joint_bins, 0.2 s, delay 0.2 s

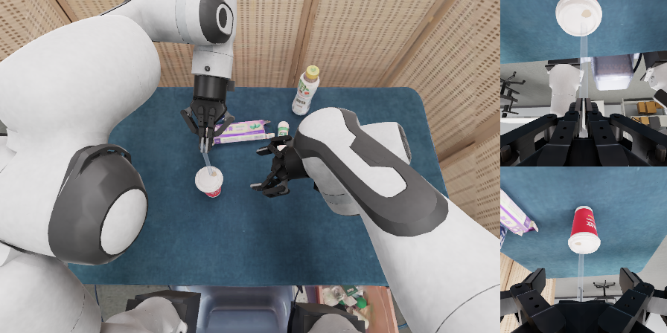R joints 2 -16 15 -151 70 130 17, 396 0 242, 6 72 -69, -100 8 0, 85. L joints -2 26 -12 -88 -5 61 -57, 431 129 284, -81 5 -59, -6 -100 0, 3. Camera 151 5 864, 37 2 -93, 9 -100 1

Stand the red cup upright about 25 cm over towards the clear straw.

127 128 129 128 128 128 128 254 128 128 128 128 128 128 128 0
